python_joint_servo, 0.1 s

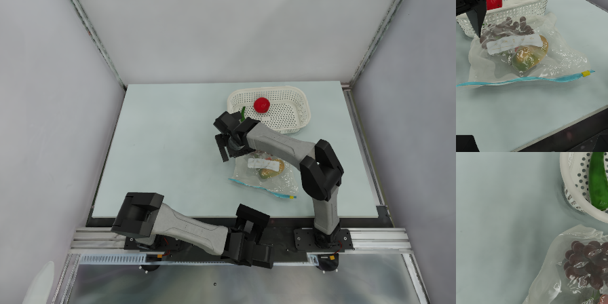R joints 48 112 92 -49 12 25, 294 -4 99, 39 13 -91, 35 -94 1, 74. L joints -103 99 64 -37 -58 -69, 45 -52 93, 79 -33 -51, -40 -92 -2, 38. Camera -177 1 955, 50 3 -87, 0 -100 -3
right.servo_j([0.839, 1.950, 1.610, -0.856, 0.203, 0.442])
right.gripper.move(0.074)
left.servo_j([-1.791, 1.734, 1.110, -0.652, -1.011, -1.203])
left.gripper.move(0.038)

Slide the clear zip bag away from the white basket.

right.servo_j([0.838, 1.949, 1.618, -0.862, 0.200, 0.440])
